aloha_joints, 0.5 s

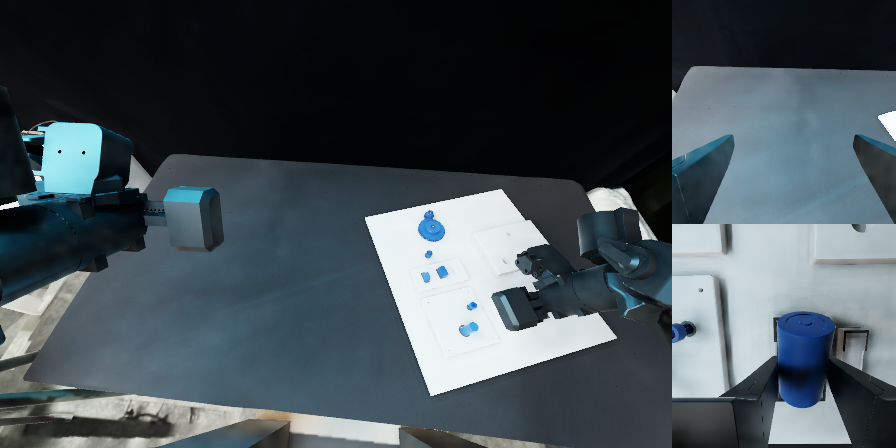R joints -15 98 63 -48 -4 -30, 313 -321 41, 14 4 -99, 27 -96 0, 30. L joints 0 70 74 -44 1 0, 352 243 282, 77 -2 -64, -2 -100 0, 85. Camera 159 27 541, 54 3 -84, 4 -100 0
[-0.003, 1.215, 1.299, -0.773, 0.018, 0.005, 0.99, -0.260, 1.712, 1.108, -0.844, -0.073, -0.530, 0.35]

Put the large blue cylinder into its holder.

[-0.003, 1.215, 1.299, -0.773, 0.018, 0.005, 1.00, -0.258, 1.715, 1.112, -0.849, -0.066, -0.526, 0.52]
